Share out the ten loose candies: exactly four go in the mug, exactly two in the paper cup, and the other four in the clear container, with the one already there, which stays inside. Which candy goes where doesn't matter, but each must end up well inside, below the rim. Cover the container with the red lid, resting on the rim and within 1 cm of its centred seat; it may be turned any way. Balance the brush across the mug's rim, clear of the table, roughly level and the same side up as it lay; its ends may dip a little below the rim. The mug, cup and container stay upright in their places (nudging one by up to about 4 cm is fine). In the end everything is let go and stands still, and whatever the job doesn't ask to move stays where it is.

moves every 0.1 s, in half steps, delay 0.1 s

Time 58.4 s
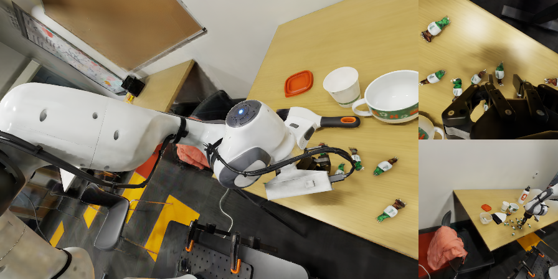C536 R469650318500600498401500512042e409493287

R500508507
R499504508
R496502508
R496500508
R496500505
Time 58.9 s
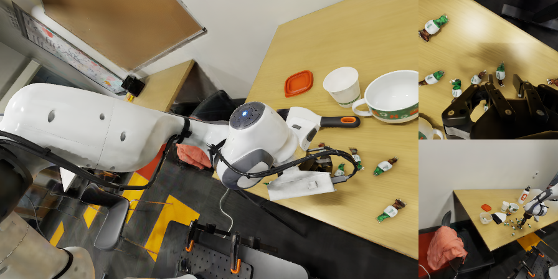C536 R469651319500600499401500512042e410494287

hold
hold
hold
hold
hold
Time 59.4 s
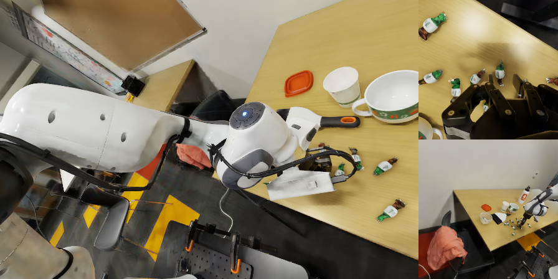C536 R469652319499600500401499512042e411495286

R500512500500502500500
R501526502500506500500
R501540502
R503552500
R504548502
R504540502
R505526504
